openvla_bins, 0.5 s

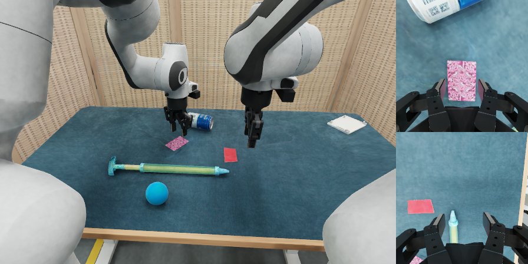R 147 14 631, 0 84 55, -6 55 -84, 56. L -77 -7 891, 0 84 54, 75 36 -55, 50. Camera 542, 0 -84 -55

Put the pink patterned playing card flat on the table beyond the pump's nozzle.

128 128 128 128 128 128 169 128 128 128 128 128 128 149
